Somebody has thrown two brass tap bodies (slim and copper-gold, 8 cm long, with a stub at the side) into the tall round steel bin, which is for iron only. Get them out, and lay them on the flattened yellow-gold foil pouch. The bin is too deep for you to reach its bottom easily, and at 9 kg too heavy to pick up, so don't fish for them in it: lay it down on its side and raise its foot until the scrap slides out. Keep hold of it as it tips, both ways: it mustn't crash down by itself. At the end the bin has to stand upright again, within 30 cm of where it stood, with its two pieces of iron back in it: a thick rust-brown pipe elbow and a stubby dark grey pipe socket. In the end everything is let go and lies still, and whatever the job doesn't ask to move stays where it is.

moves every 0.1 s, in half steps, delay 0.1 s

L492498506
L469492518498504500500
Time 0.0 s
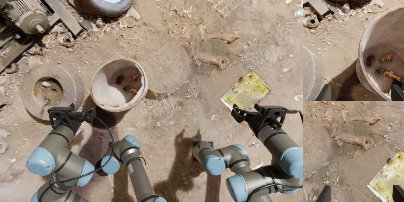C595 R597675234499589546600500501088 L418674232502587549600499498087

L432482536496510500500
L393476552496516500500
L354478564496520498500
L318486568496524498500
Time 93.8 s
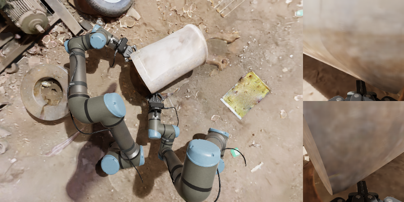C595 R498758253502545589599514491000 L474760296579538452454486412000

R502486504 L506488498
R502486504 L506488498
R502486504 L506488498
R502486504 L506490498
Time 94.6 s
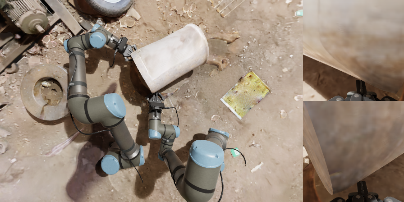C595 R498757253501545589599514491000 L474758296579538452454486412000

R500492502 L506494496
R500492502 L506494498
R500492502 L506494498
R500492502 L506494498
R500492502 L506496496
R500492502 L506496496
R500492502 L506496498
R500492502 L504494498
R500492502 L504494498
R500492502 L504496498
R500492502 L504496498
R500490502 L506494498
R500490502 L506492498
R500488504 L506492498
R500500500500500500500 L500500500
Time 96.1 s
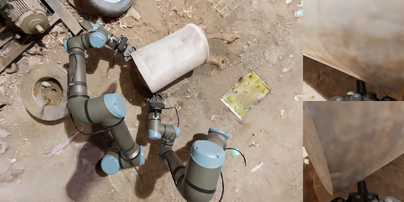C595 R498757253502545589599514491000 L474758296579538452454486412000

R500500500
R498512498 L500500502
R494518498 L498508500
R492522498 L498514496
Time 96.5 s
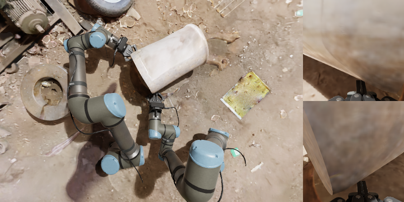C595 R498759252502546589599514491000 L474760297579538452454487412000

R492520500 L500516494
R492520500 L498524492
R490520499 L501530488
R490520499 L501534484
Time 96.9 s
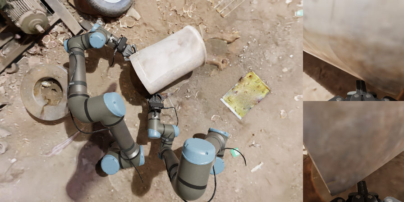C595 R497763252502547588599513491000 L472761298579540453454488412000

R486522501 L503540478494500498500
R488518499 L505536474492500496500
R488518497 L506546468492500496500
R490524495 L505538472492500498500
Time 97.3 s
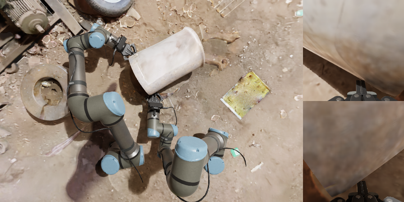C595 R495767252502545589598515491000 L471762300579541454454489412000

R496520496 L506550466492502496500
R498510498 L503524488
L505530480
L500508498
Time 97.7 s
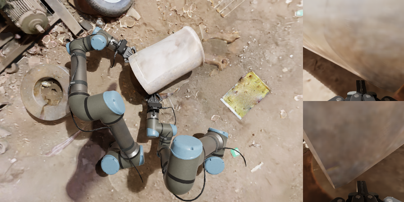C595 R495769251502545589598515491000 L472768295579538452453487412000

L500506498
L500506498
L498506500
R502504498 L498506500
R502504498 L498506502
R502504498 L498504502
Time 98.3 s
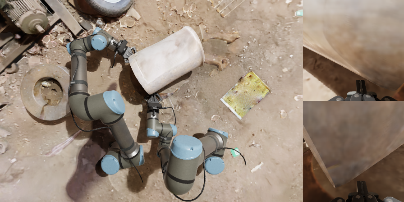C595 R495770251502545589599515491000 L472769295579537452453487413000

R502502498 L498504504
R502504498 L498502504
R502504498 L498504504
R500504498 L498502502
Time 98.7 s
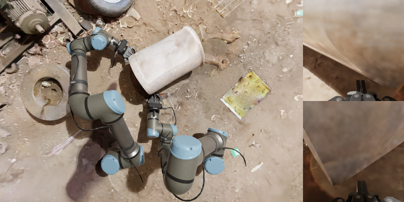C595 R495770251502545589599515491000 L472769296579538452453487413000

hold
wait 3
R504496502 L500500500
R504492502 L502500500
R506488504 L504498502
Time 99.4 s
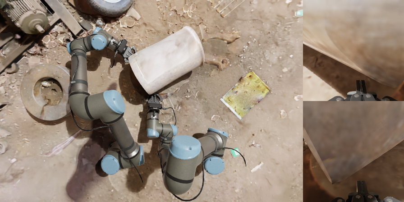C595 R495770251502545589599514491000 L471770296579538452453487413000

R504488504 L504498502
R506490506502502500500 L506498500
R504490504 L504500500
R504490504 L506500500
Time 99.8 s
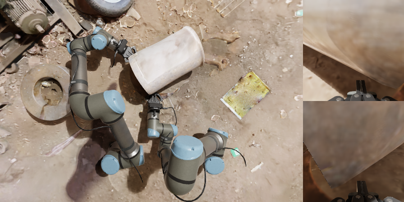C595 R496769251502544590599514491000 L472769296579537452453487413000

R502492504 L504498500
R504494504 L504498500
R502494504
R500494504 L502496498
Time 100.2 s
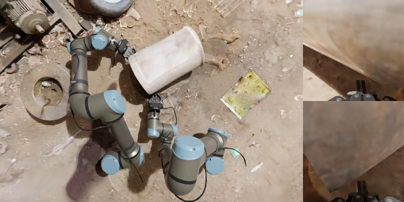C595 R497768252502544590599514490000 L472769296579537452453487413000

R498496504 L504496498
R498496504 L504494496
R498496502 L502494498
R498496504 L502494498
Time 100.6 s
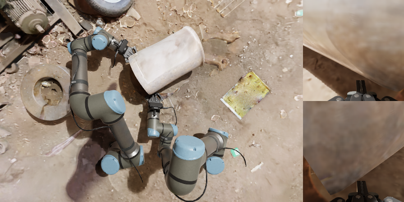C595 R496768252502544590599514490000 L473769296579537452453487413000

R498496502 L502496500
R498496502 L502496500
R500496502 L502496500
R500496502
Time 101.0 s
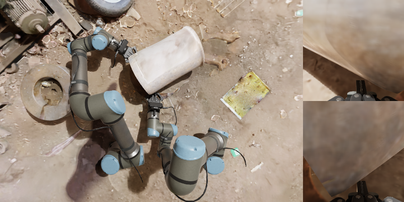C595 R496767252502544590599514490000 L473769296579537452453487413000

R500496502
L500498500
R498496500
R498496500 L500498500
R498496502 L500498500
